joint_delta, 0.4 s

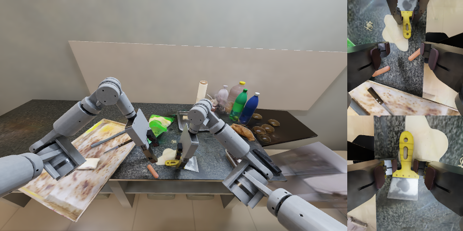R joints 153 -106 46 68 45 -111 146, 497 -53 17, -1 21 -98, 100 4 0, 58. L joints -143 -87 140 -96 -58 106 18, 504 89 111, 0 -34 -94, -100 0 0, 102. Torso joints 306. Base. Camera 61 1 725, 80 -2 -60, 0 -100 4

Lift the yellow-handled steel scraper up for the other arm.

R496522506524505490497499 L500500500500500500500499 B500500500
